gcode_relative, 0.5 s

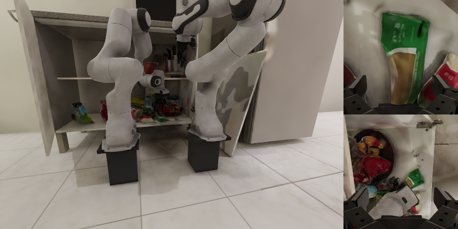R 328 -172 453, 37 0 -93, -93 0 -37, 85. L 461 -29 90, 13 0 -99, -58 81 -8, 85. Camera -726 129 353, 95 -21 -25, -22 -98 0

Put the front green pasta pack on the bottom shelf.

T1 G91 G1 X0.0 Y0.0 Z0.0 A0.0 B0.0 C0.0 S85.0
T2 G91 G1 X0.2 Y0.5 Z-0.3
